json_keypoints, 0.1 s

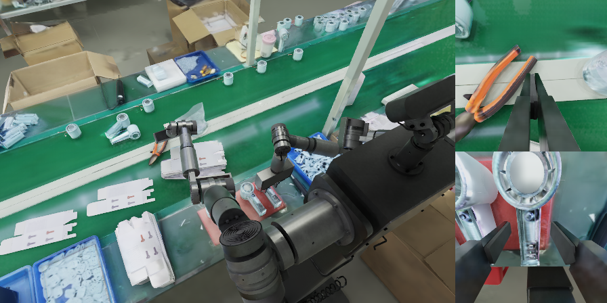R 314 64 70, 4 0 -100, -1 -100 0, 46. L 807 335 58, 59 -3 -81, -6 -100 0, 0. Camera -120 513 1137, 52 -29 -80, -48 -88 0
{"right": {"points": [308.6, 65.0, 190.0, 314.0, 97.6, 70.0, 313.4, 31.2, 70.3]}, "left": {"points": [736.2, 339.6, 154.8, 806.1, 325.5, 57.8, 807.3, 345.4, 57.8]}}

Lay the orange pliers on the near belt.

{"right": {"points": [308.5, 65.7, 199.3, 314.6, 114.8, 79.1, 314.0, 14.8, 79.8]}, "left": {"points": [736.0, 339.6, 154.7, 806.1, 325.4, 57.8, 807.3, 345.3, 57.8]}}
